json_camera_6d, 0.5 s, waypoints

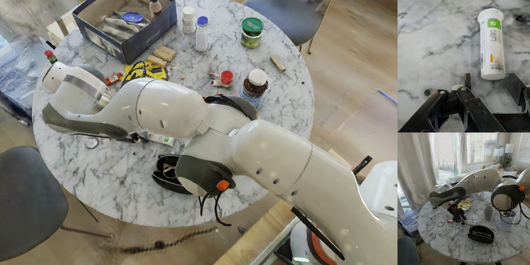R -174 5 927, 65 48 59, -27 87 -41, 50. Camera 844, 0 -45 -89
{"arm": {"position": [-0.174, 0.005, 0.927], "rotation": [0.709, -0.113, -0.696, -0.268, 0.870, -0.414], "gripper": 0.050}}

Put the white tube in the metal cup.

{"arm": {"position": [-0.171, 0.011, 0.937], "rotation": [0.714, -0.104, -0.692, -0.283, 0.861, -0.422], "gripper": 0.000}}
